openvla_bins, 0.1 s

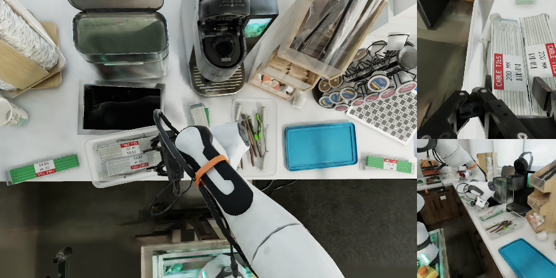R -194 67 812, -83 23 50, -23 -97 7, 52. Camera 891, 16 -6 -98

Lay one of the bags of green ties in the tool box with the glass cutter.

128 128 125 128 128 129 153
